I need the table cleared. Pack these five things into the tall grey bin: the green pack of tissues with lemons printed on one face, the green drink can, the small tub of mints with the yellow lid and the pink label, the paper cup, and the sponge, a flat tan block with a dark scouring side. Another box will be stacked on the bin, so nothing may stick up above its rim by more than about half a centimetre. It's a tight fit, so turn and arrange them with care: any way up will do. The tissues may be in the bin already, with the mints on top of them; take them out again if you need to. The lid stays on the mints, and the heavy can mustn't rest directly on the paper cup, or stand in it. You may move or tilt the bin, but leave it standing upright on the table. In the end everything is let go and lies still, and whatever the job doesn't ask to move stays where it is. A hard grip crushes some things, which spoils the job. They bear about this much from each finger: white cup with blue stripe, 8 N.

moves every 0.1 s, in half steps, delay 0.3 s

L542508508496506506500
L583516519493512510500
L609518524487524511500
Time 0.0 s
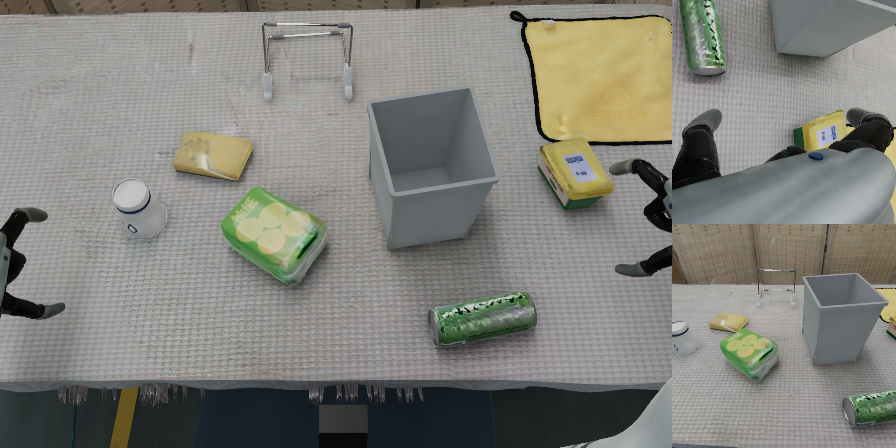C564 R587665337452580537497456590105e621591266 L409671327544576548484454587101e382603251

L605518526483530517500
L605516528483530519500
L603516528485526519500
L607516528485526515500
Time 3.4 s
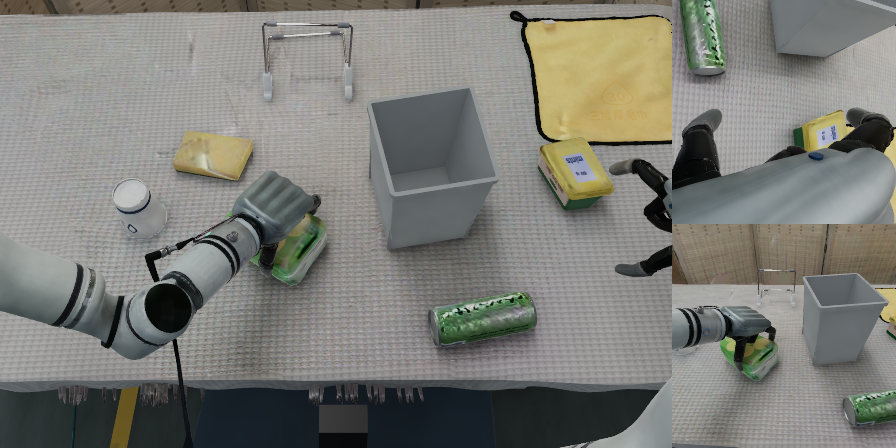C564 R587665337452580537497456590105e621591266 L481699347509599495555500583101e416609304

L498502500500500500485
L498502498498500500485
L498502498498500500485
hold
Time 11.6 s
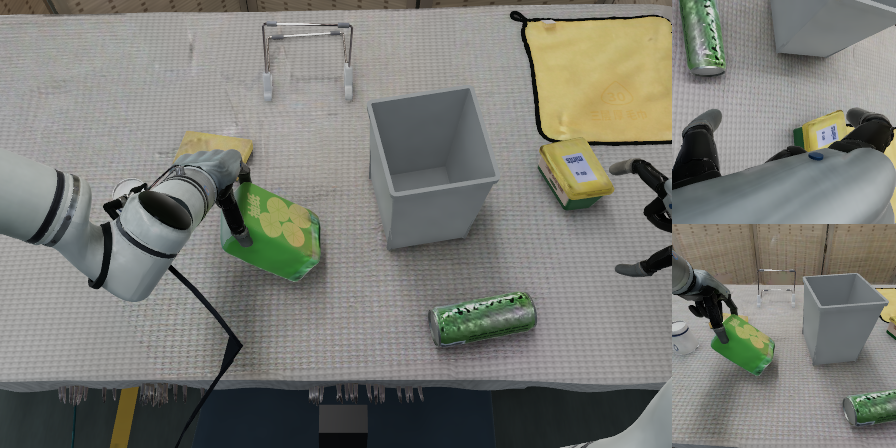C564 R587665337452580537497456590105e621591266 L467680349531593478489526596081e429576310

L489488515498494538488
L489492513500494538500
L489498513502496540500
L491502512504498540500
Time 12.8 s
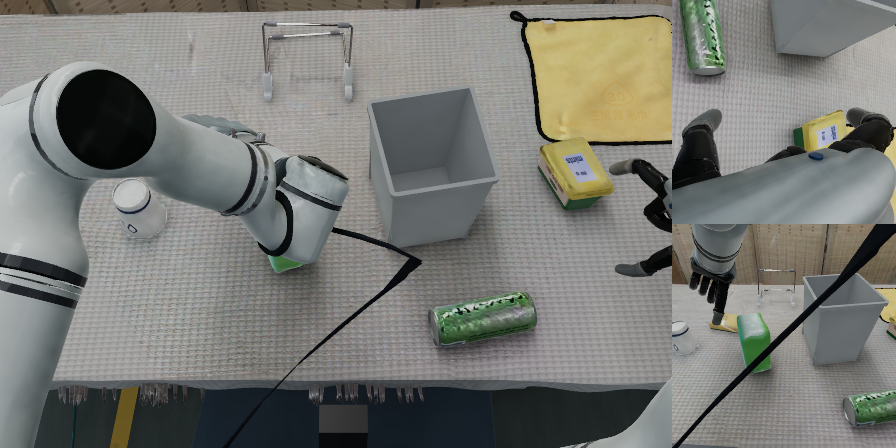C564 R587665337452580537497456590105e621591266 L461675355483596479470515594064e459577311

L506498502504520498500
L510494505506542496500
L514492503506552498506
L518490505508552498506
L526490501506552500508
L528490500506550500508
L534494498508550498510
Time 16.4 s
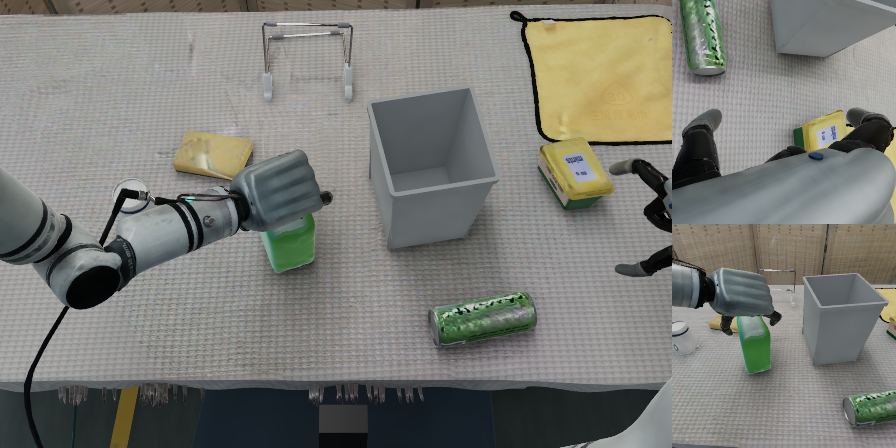C564 R587665337452580537497456590105e621591266 L481680350489596527593501536086e428579311

L500514500
L502510500
L502504500
hold
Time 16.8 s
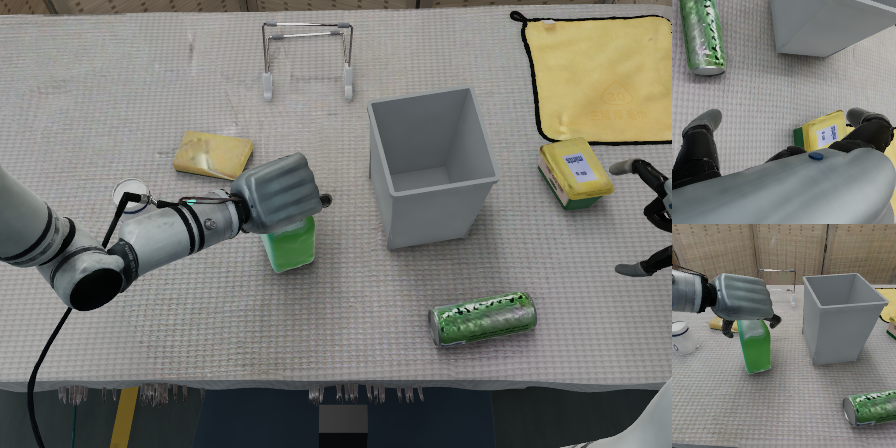C564 R587665337452580537497456590105e621591266 L481683350489596527593500536086e428582311

L502500500500500498460
L502500500500500498460
L500502500500500500471
L502500500500500500482
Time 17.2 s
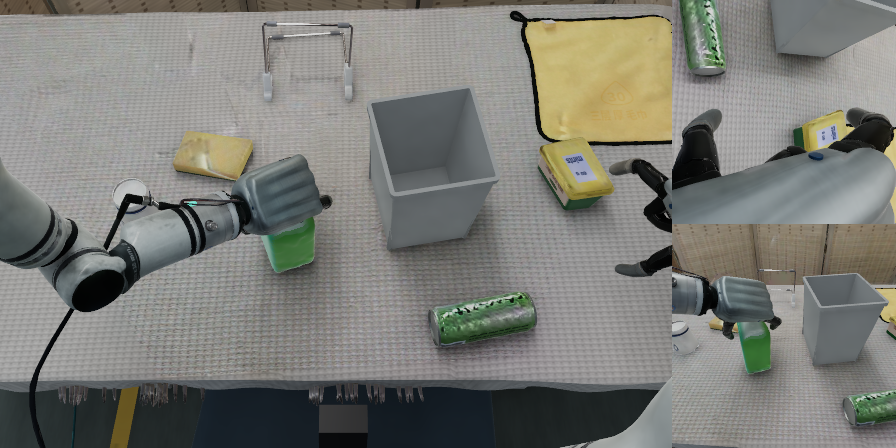C564 R587665337452580537497456590105e621591266 L481683350489596527593500536076e428583311

L502500500500500500482
L500500500500500500482
hold
hold
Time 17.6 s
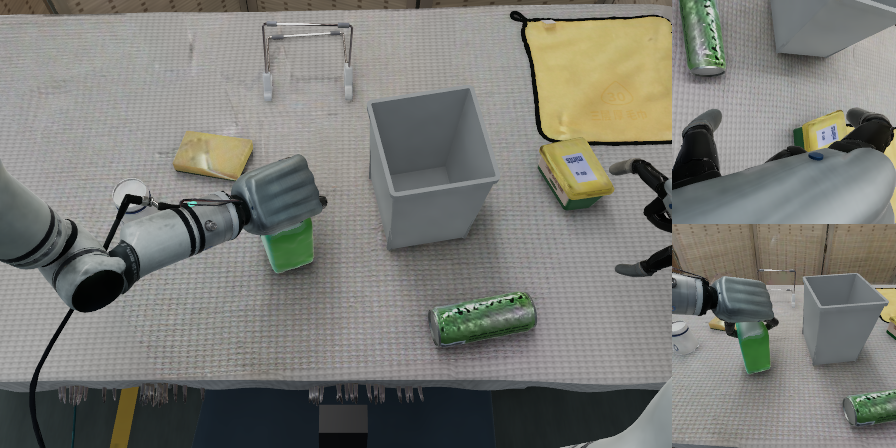C564 R587665337452580537497456590105e621591266 L481684350489596527593500536056e428583311

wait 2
L500488500
L500476500
L500480502
L500492502
L500498502
L500496504
L500496502
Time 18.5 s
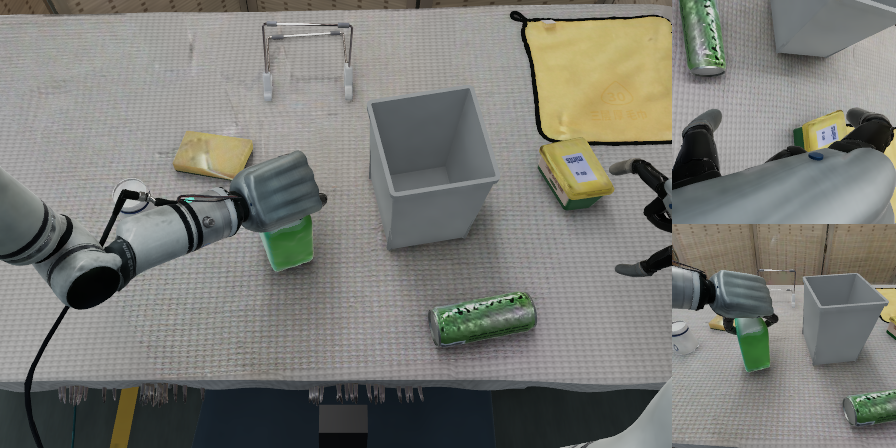C564 R587665337452580537497456590105e621591266 L481681350489596527593500536056e428580311

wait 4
L510456507498504506490
L517414513495508514490
L529392524497510514490
L533398524495510514490
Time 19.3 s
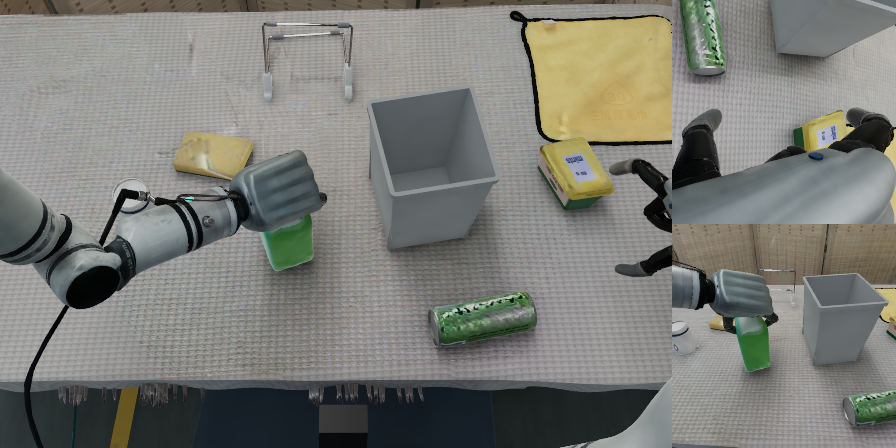C564 R587665337452580537497456590105e621591266 L481679350489596526594502535056e428577310

L539404524497510512490
L542404530501510512490
L541422526501508512490
L537434526503506510490
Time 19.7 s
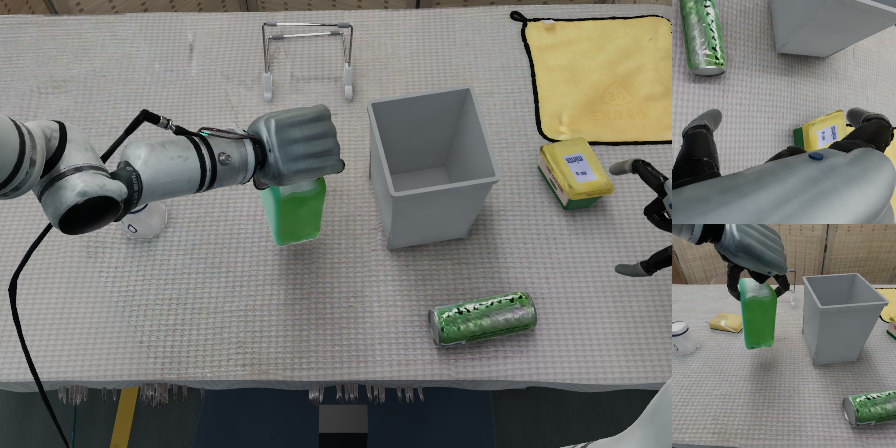C564 R587665337452580537497456590105e621591266 L488657354482596521595512529056e433556302

L535448522502506508490
L535450524504508508490
L541450524503508510490
L549450525501508510490
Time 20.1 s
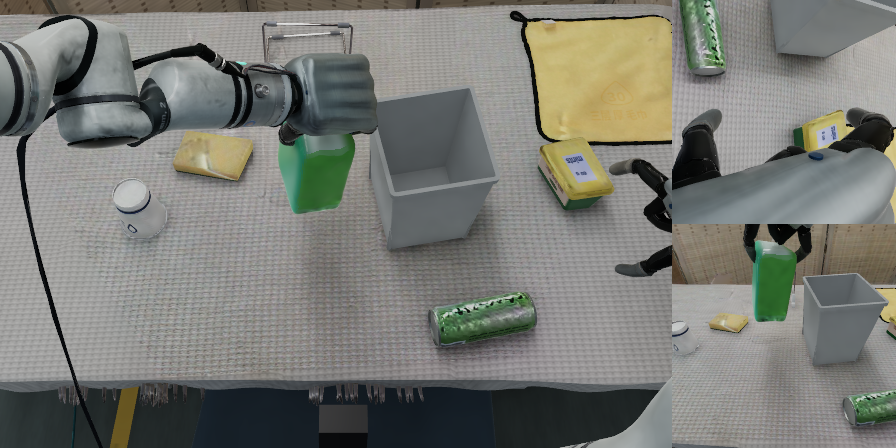C564 R587665337452580537497456590105e621591266 L496644357478596519595516526056e437547297

L569450526501510510490
L581454529501508510490
L593470523502508508490
L597488521502508506490
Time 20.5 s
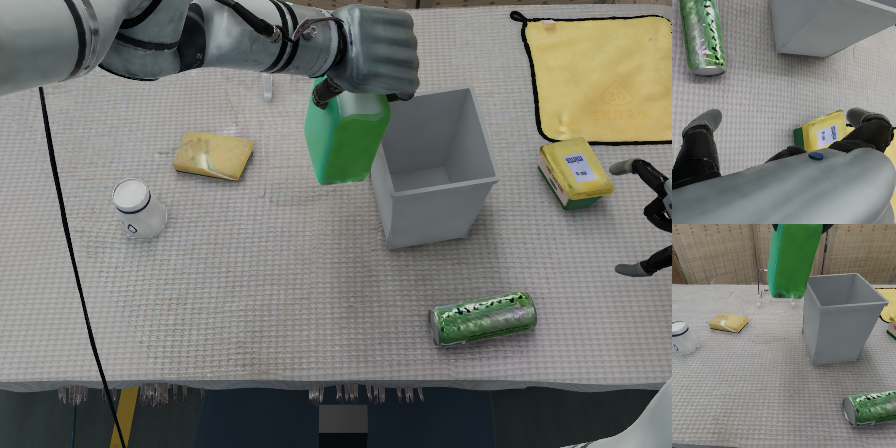C564 R587665337452580537497456590105e621591266 L509632362475595518595521522056e455544293

L583512513502508504490
L570528508502506502490
L546528505
L532518506502502502490
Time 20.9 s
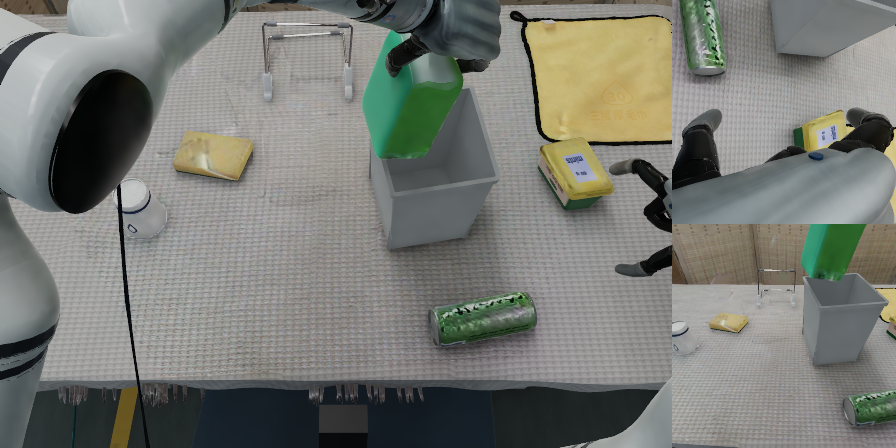C564 R587665337452580537497456590105e621591266 L527628365474595519596523518056e470549292

L514508507
L504504504
L498502504
hold
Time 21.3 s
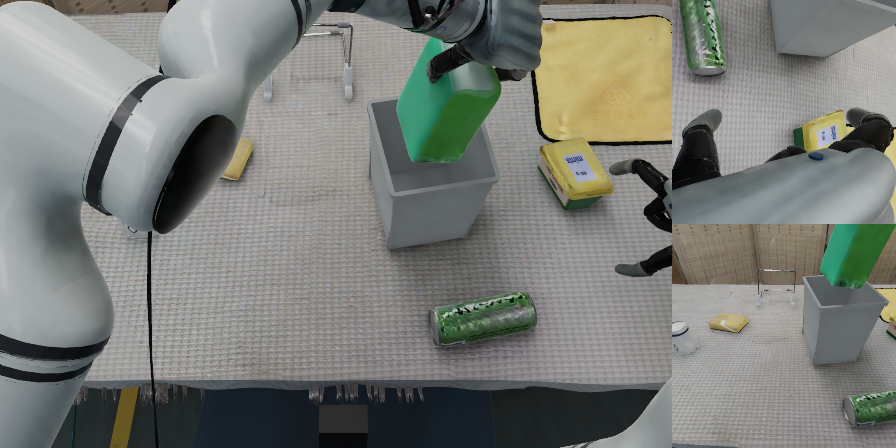C564 R587665337452580537497456590105e621591266 L536632366474594520596524516056e477556294

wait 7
L502520496500502498490
L506542492502502496490
L495562486
L485568487
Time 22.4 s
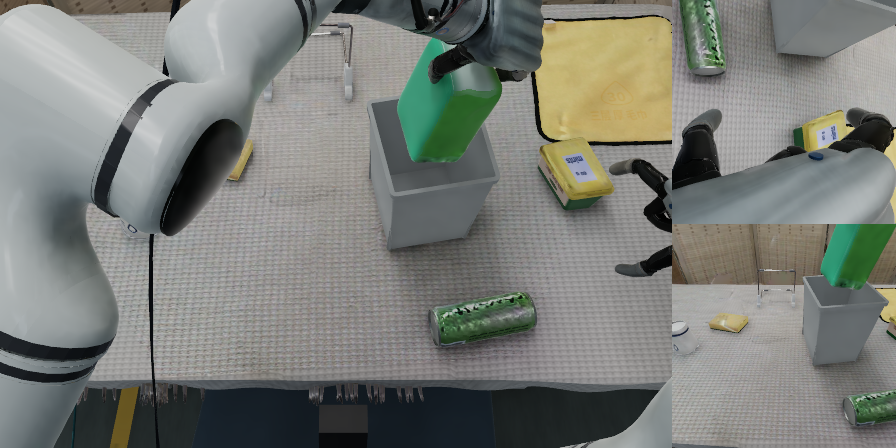C564 R587665337452580537497456590105e621591266 L536633366473594521596524515056e477557294

L482574491496496498490
L488578493496496498490
L493582490494498498490
L493582490
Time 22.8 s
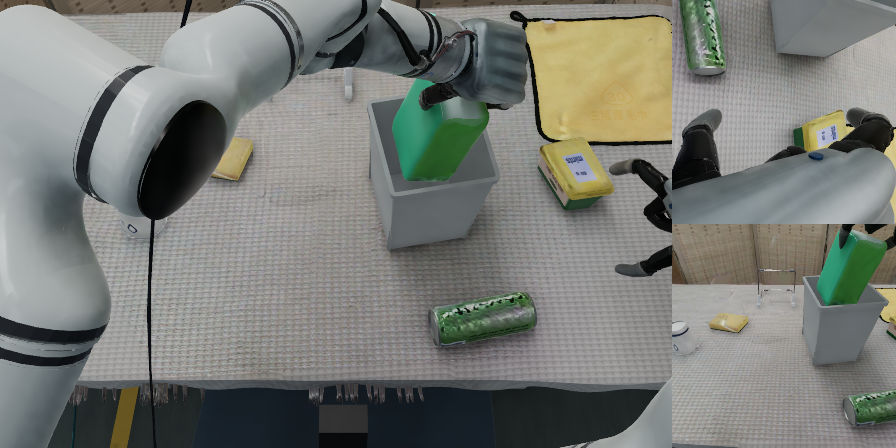C564 R587665337452580537497456590105e621591266 L534645365474594523596523515056e475559297

L492582492
L492582492
L494580492
L494580492e466572530
